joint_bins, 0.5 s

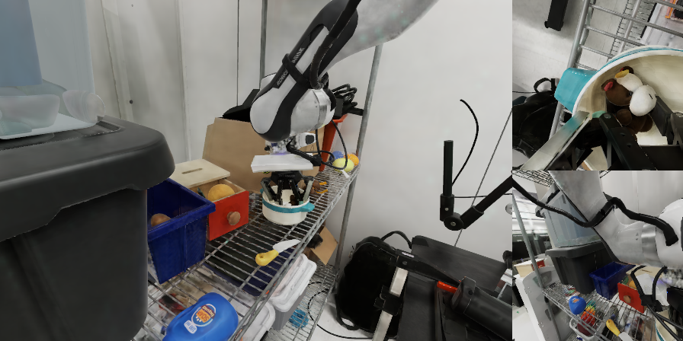R joints -8 57 -11 -83 5 132 50, 634 -215 20, -17 -7 -98, 91 38 -18, 42. Camera 364 320 366, 55 -75 -37, -80 -60 3

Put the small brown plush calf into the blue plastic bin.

128 104 134 132 117 101 83 6
